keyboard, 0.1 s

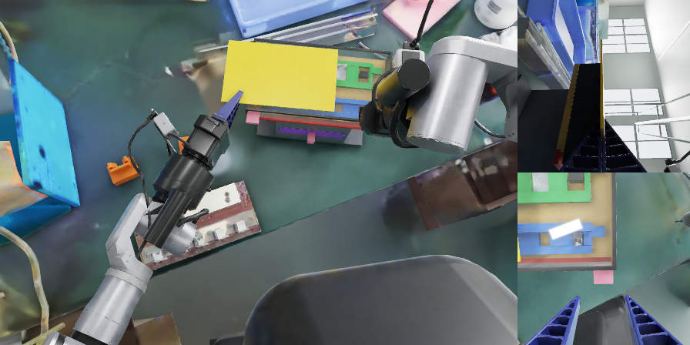R 225 740 260, 2 96 26, 99 0 -11, 46. L -38 770 339, 45 0 89, 0 -100 0, 3. Camera 919, 0 97 24, 100 0 0

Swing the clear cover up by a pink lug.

R> x1 L> a7 r4 s10 x3
